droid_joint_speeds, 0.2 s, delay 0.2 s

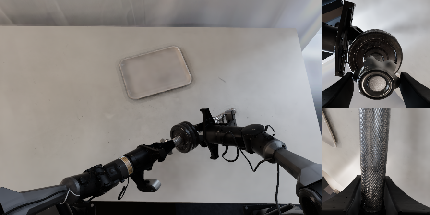R joints 14 89 -34 88 31 7, 266 -74 104, 30 65 -70, -79 -24 -56, 24. L joints -58 75 -18 1 -27 113, 200 21 162, 52 -73 -45, 11 58 -81, 56. Camera -14 21 930, 41 1 -91, 1 -100 -1

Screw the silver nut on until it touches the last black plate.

[0.01, 0.00, -0.01, -0.03, -0.03, 0.03, 1.00, 0.14, 0.02, 0.03, 0.42, -0.11, -2.62, 0.21]
